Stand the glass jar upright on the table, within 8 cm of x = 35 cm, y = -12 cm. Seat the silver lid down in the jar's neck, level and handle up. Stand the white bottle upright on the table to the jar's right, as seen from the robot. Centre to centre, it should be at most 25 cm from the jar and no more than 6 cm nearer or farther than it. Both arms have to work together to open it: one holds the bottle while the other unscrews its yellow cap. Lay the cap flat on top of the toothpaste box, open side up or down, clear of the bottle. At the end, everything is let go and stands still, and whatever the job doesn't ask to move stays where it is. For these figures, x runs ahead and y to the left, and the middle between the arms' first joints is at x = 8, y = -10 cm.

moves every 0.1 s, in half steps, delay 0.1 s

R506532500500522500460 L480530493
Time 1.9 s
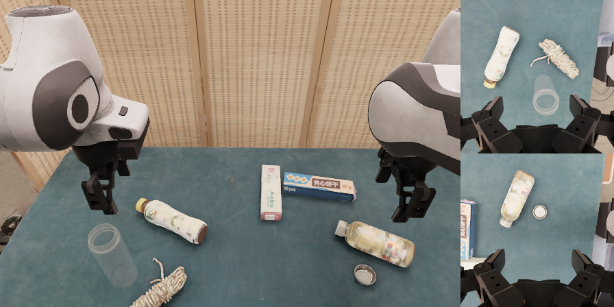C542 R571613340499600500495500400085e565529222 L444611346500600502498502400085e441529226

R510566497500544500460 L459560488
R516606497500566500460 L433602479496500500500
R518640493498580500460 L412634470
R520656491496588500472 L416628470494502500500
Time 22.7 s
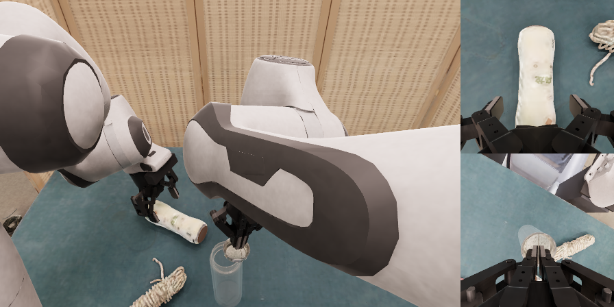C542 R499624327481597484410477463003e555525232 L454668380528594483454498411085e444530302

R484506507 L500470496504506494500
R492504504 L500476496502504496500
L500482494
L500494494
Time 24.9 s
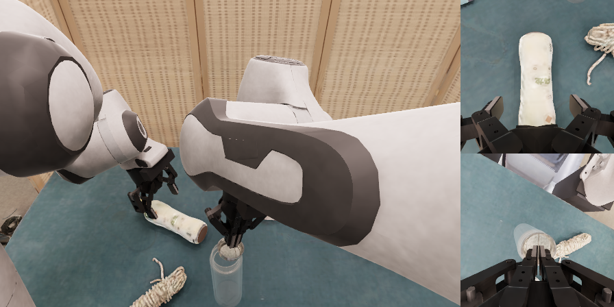C542 R498625328481596482410475464003e555524235 L454665379530594483452500412085e444529300

hold
R494506502 L504514498
R490512503 L510526493
R486518505 L516548491
R482524507 L521566489
R481528511 L525574489
R477532513 L528576491
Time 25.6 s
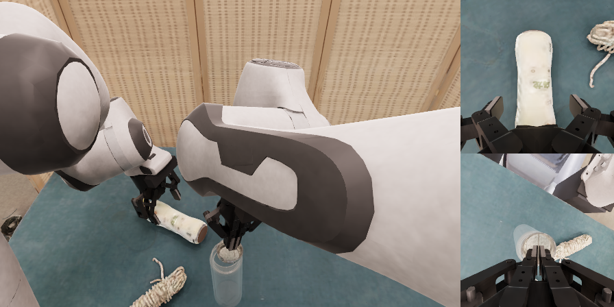C542 R497626327482597483410477463003e555525235 L456672377529594483452499413085e445531302

R479536513 L524564495
R479540511 L518552499
R481542511496502504498 L512532501
R481542511496502504498 L510518505
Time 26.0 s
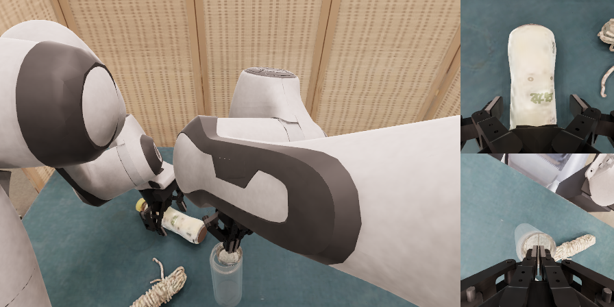C542 R497630327483597484410478462003e554524236 L458681375528594482451498413085e446534307

R479542511494502504498 L508506508
R479542511494502506498 L506502508
R481546511494502504497 L506500508
R485552511494502504497 L506500508
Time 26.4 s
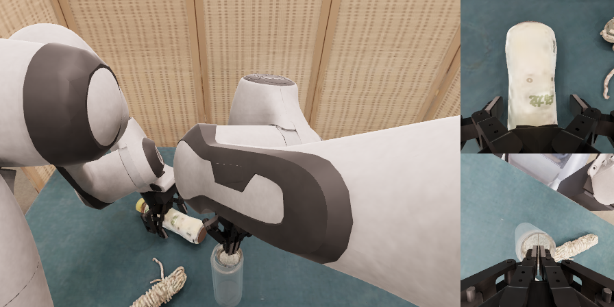C542 R496632328483597485410478463003e554524238 L458681375529594483452498413085e446534308

R486554507498502498497 L506500508502500496460
R486550507504502494497 L506500508502500498460
R484540507511502487497 L504500506502500498460
R484530507515500483497 L502500506500500500460
